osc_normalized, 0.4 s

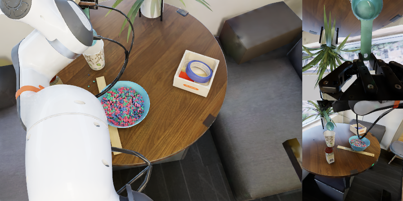R 839 160 268, 74 -10 -67, 13 99 0, 21. Camera 238 -47 791, 46 0 -89, 1 -100 0

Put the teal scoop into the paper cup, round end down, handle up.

[-0.010, 0.010, -0.274, -0.014, -0.057, -0.004, 1.00]
